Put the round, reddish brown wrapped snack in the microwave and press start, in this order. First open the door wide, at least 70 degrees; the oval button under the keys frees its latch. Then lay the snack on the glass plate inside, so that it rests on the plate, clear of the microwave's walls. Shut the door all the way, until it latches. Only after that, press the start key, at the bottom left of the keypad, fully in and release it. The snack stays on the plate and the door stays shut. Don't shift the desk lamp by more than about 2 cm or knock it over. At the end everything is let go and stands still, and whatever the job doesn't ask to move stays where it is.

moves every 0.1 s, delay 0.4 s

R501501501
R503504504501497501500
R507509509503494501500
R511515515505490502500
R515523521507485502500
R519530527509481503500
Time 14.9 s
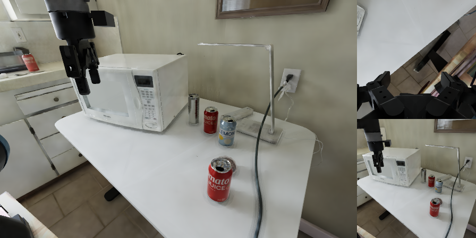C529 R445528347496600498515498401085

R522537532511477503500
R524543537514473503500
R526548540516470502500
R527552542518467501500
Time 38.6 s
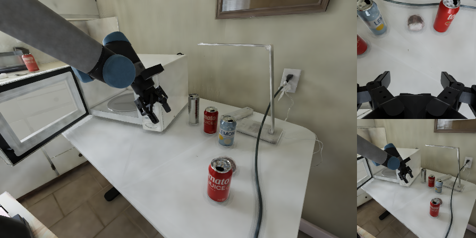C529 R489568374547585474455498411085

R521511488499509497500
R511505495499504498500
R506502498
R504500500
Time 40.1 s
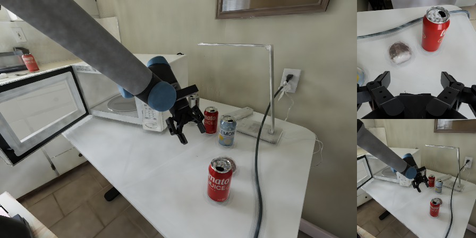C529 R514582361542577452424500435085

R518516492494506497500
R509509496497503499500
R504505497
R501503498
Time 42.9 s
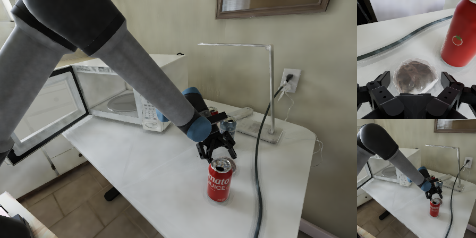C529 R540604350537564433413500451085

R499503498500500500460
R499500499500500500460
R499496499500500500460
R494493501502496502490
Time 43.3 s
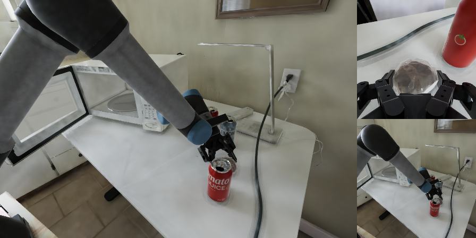C529 R540605349537564433413500451067

R490490503505492504490
R487487505508488505490
R484485506510486506490
R483484507510484507490
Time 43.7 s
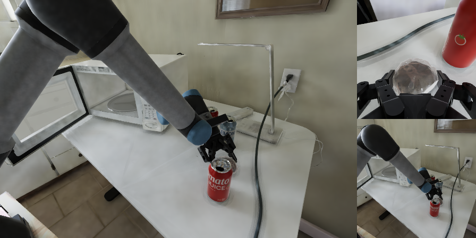C529 R540605349538564433413500451067

R483484508510484507490
R487487506508488506490
R491490505506492504490
R495493503503495502490
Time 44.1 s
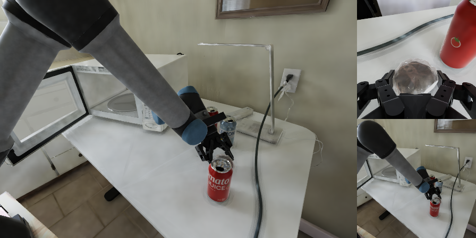C529 R537603350540570440417500444067

R498495501502497501490
R499496501
R500497500
R500497500
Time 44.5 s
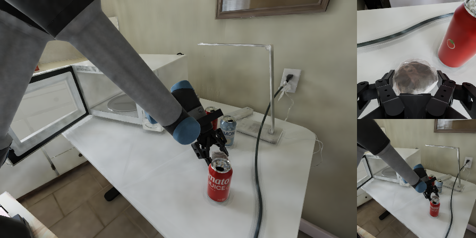C529 R534600351542576450423499436067

R500498500
hold
hold
hold
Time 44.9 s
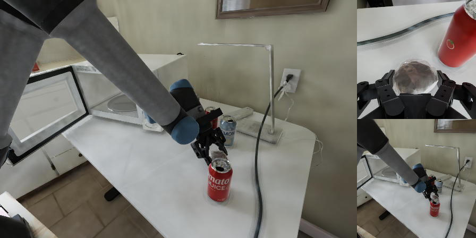C529 R533600352542577451425500434067

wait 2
R495499506500498500490
R478496524500490500490
R452490548501478500490
R420483572501464500490
R386476591502451500490
R402479575501458500490
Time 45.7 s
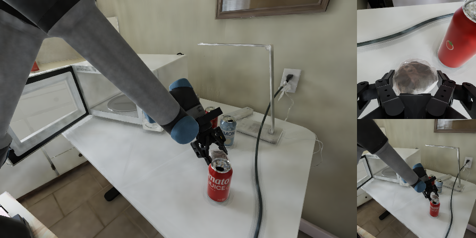C529 R533599352543576452425500434067

R379475576501451499490
R409481553501463499490
R385476554500455497490
R366471550500448495490
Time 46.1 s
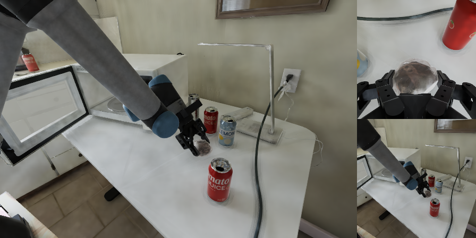C529 R517596367553577464444501417067

R388475538500457496490
R376472532500453494490
R377471521500454493490
R382472514500456493490
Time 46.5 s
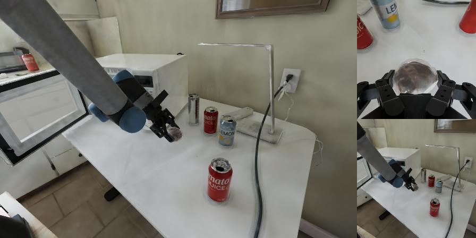C529 R492590383563576486477502403067

R403477507500463494490
R433484503500474495490
R459491500500484497490
R478495500500492498490
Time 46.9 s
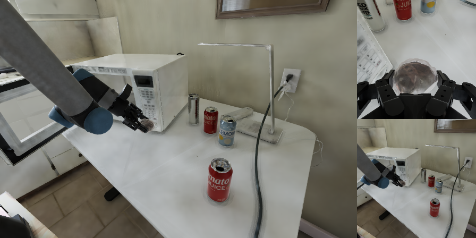C529 R459583392567573515520501402067

R489498500500496499490
R495499500
R497500500
R499500500
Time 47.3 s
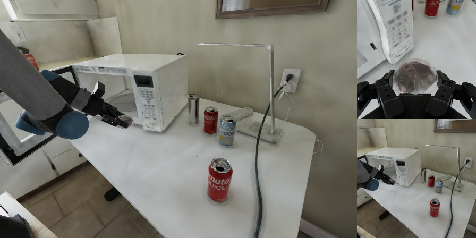C529 R444579393565571528539500408067

hold
hold
hold
hold
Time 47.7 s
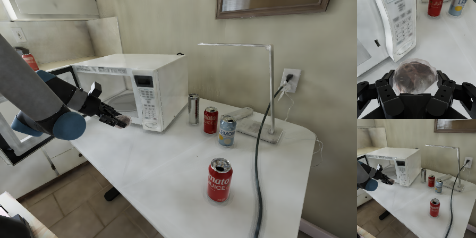C529 R442579393565570530541500409067

R499501511500497501490
R494504540500489501490
R486508580501477501490
R473514623502464500490
R475512608502468500490
R463516629503461498490
R450518639505456497490
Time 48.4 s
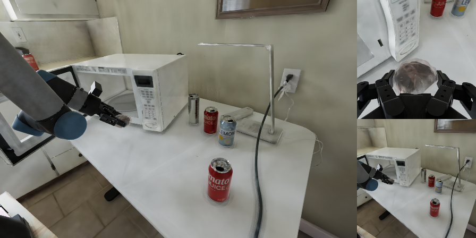C529 R441579396563570532545500411067

R457515612504464497490
R448517615505461495490
R447517604506464494490
R453515586505469495490
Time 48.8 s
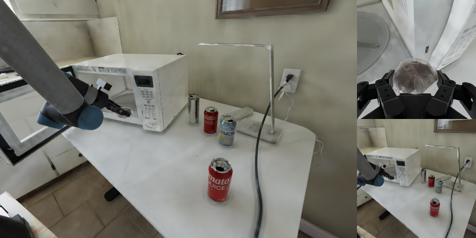C529 R435582423552570549568502426067

R465511561504478496490
R477507538503486497490
R488505520502493499490
R494503510501496499490
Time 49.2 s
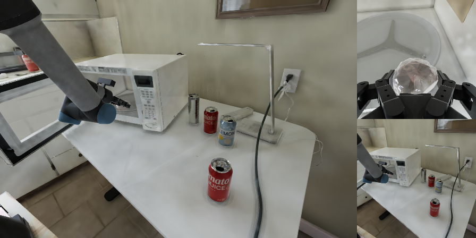C529 R424586451535566566588501452067

R497502505
R499502503
R499501502
hold
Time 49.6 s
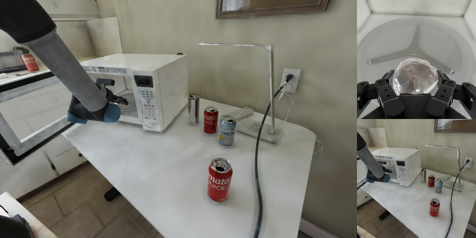C529 R417588463527563573594500465067

hold
hold
hold
hold
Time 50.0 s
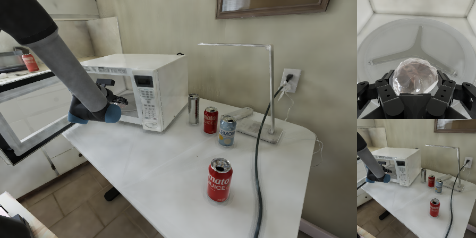C529 R417588464526563573594500467067

R501502501499498501490
R501504503498496501490
R502507508498496501490
R504509513498497501490
R505510516
R506510515
R505509513
R504507510500500500518
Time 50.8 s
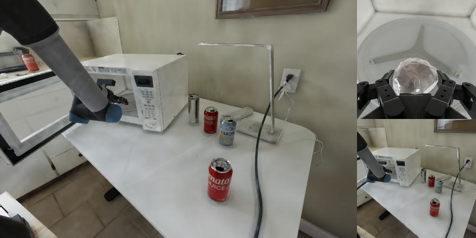C529 R416589465524564573595500469067

R503506507500500500518
R503504504500500500518
R502503502500500500518
R502502501500500500514
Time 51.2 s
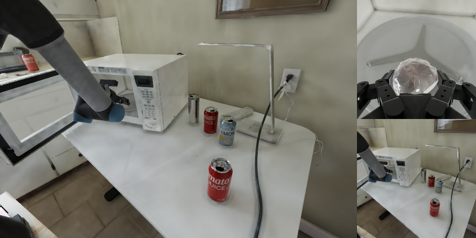C529 R417591468523564573595500470067

hold
R500497496
R499493491502500499500
R497489486503501499500
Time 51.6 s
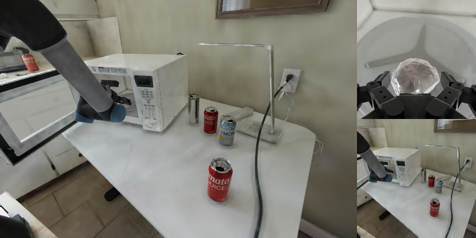C529 R418592469523564573595500470085

R495486483504501499500
R495484481504501498500
R495486485503501499500
R495486485504501499500
R494485484504501499500
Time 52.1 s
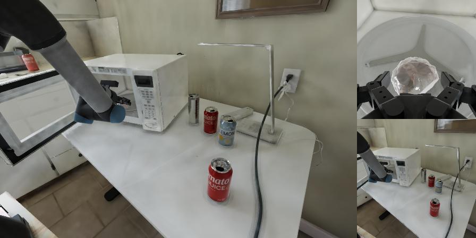C529 R418591468523563574595500470085

R494484483504501499500
R493483481504501498500
R493483480504501498500
R494486484504501499500
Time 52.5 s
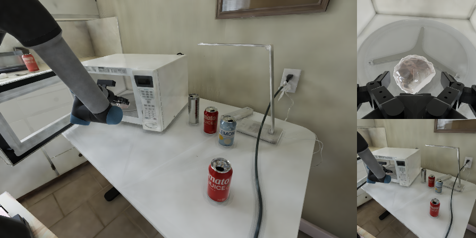C529 R417588464524561575595500469085

R496490489
R497493493
R498495496
R498496497
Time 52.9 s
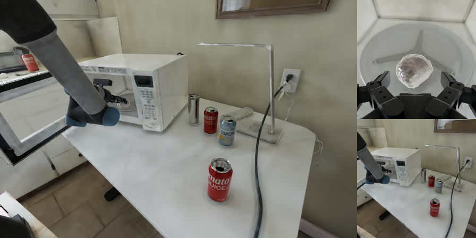C529 R415585460526558577595500468085

R499497498
R499498499
hold
hold
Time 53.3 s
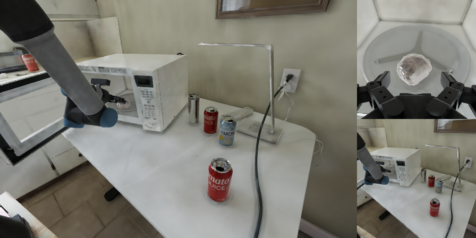C529 R415584458526557578595500468085

hold
hold
hold
R497496500
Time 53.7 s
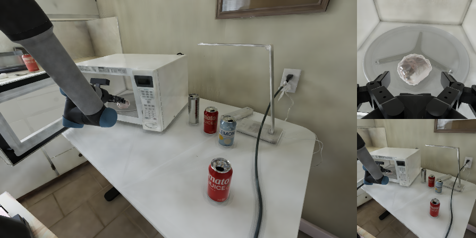C529 R415583458526556578595501468085

R488482500498500500500
R474462498497501501500
R458439493496501502500
R443418484495501502500
R431402472495501503500
R444420474496501502500
R440415463496501502500
R439413452496501501500
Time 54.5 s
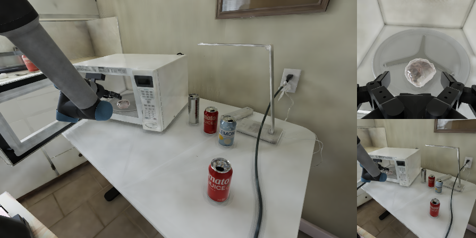C529 R409575458526558577595501467085

R438410441496501501500
R441413434496501500500
R450425435496501500500
R463444447497501500500
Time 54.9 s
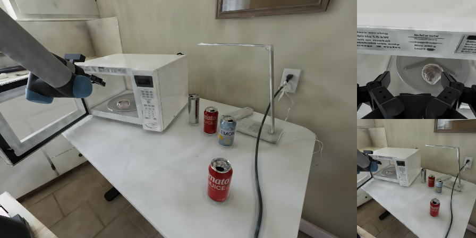C529 R394554452526561575594501467085

R476464463
R487480478
R493491488
R497497494
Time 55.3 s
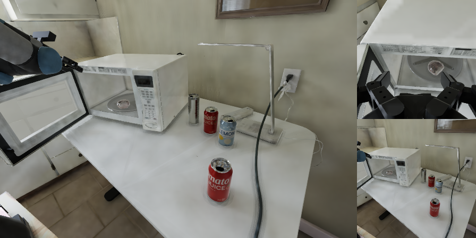C529 R380533438526563573594501466085

R499500497
hold
hold
hold
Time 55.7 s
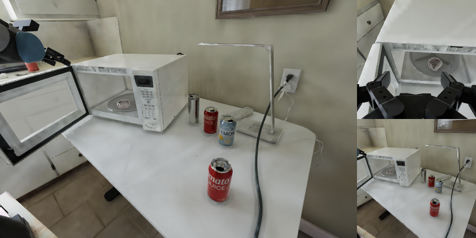C529 R376526431526564572594500465085

R489501505499499501500
R461502517496496502500
R422503529492491503500
R387505536489488504500
R401504530490489503500
R393506526490489502500
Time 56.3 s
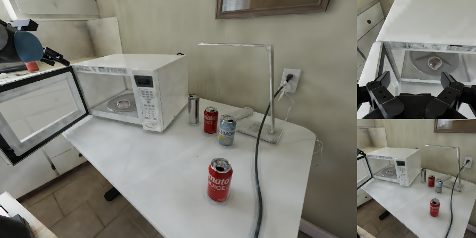C529 R374526431526565571594500466085

R410505518491491501500
R434504512494493501500
R457503507496496501500
R476502504498498500500
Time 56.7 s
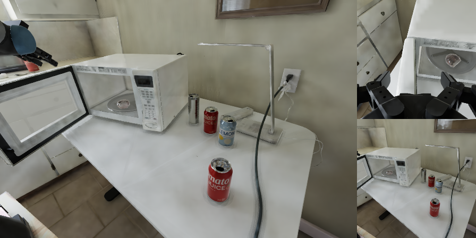C529 R354527438519571568596501473085

R488501503
R494500503
R497500503
R499499502
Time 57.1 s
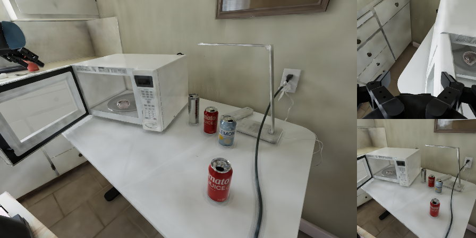C529 R337528441514575565598500479085

R500500502
hold
hold
hold
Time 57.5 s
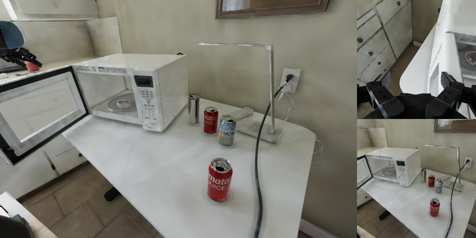C529 R334528441514575565598500480085

hold
R502505500496500501460
R503512500492499502460
R503513500491499502460
R503517500488499503490
R503520501487499503460
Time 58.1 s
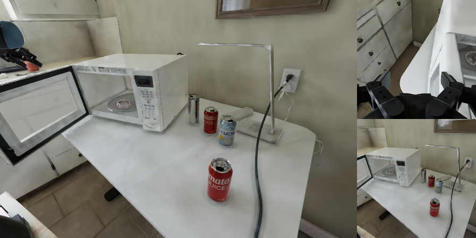C529 R334528441514575564598500480085

R503518501488500503460
R508514499491500502460
R513509497494500501460
R518505495496499501467
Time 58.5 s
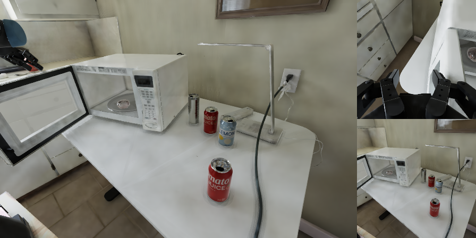C529 R335531442512580559598500480051

R521502493498499500481
R523501492499499500494
R524500491499499500495
R524500491
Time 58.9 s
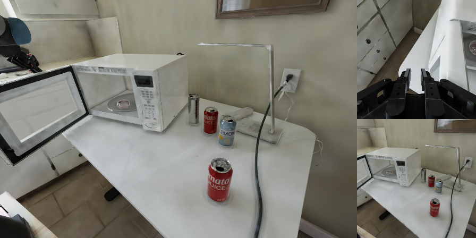C529 R336535442510584553598500480013

R519500493
R519500493
R519500493499499500499
R521500492
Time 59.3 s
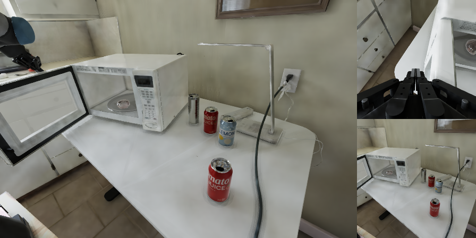C529 R342535440510585552598500481001

R523500491
R524500491499498500499
R525500491
R525500491
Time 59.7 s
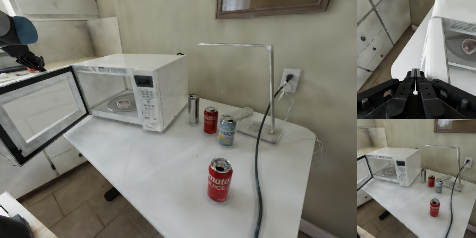C529 R346535439510585551598500482001

R519500493
R519500492
R519500492
R521500492500499501499
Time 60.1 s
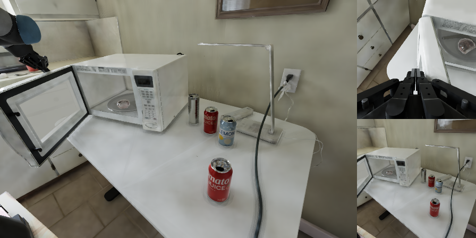C529 R352535437509586551599500483001

R523500491
R524500491499498500499
R524500491
R524500491
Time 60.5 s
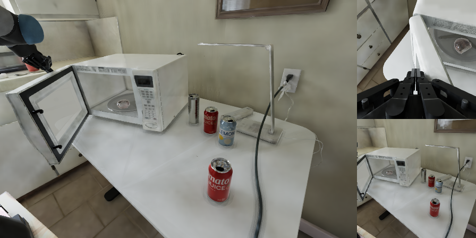C529 R356535436509586551599500484001

R519501493
R519501492
R519501492
R521500491499499501499
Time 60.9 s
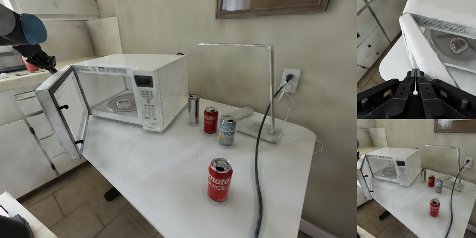C529 R362535434508586551599500485001

R523500491
R524500491
R524501491
R524501491499499500499
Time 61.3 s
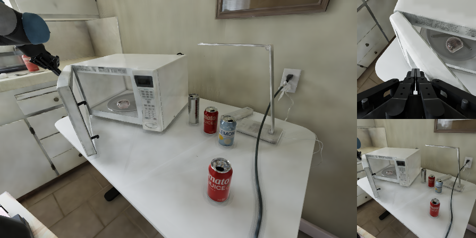C529 R366535433508586550599500485001

R518501492
R518501492
R518501492499498500499
R520501491
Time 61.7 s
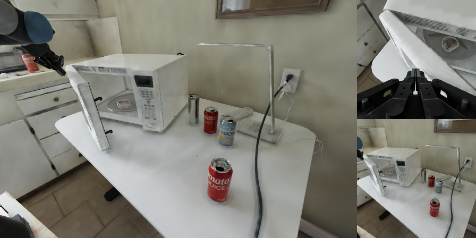C529 R372535431507586550599500486001

R522501491
R523501491
R524501491
R524501490499499500499
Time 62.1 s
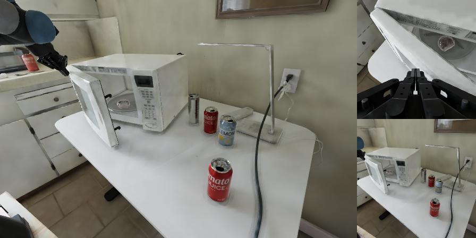C529 R377535429506587549599500487001

R518501492
R518501492
R518501492
R520501491499499500499
